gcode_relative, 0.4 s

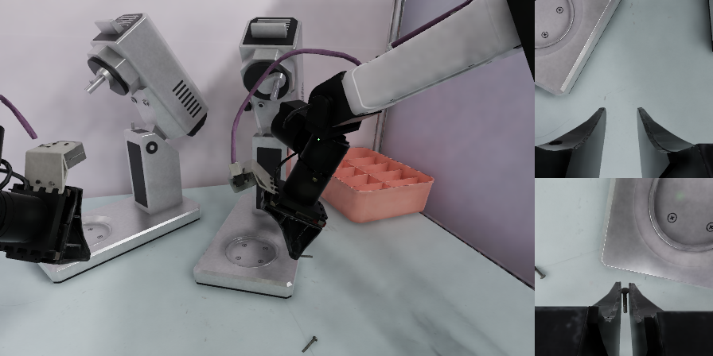R 324 -116 79, 8 41 -91, 97 -25 -3, 7. L 366 211 104, 72 -40 -56, -47 -88 2, 26. Camera -114 55 399, 89 -25 -38, -27 -96 2

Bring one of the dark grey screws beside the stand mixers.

T1 G91 G1 X-13.8 Y37.8 Z-6.1 A0.9 B-0.4 C10.4 S0.0
T2 G91 G1 X0.1 Y0.3 Z-0.2 A0.2 B0.0 C0.0 S25.9
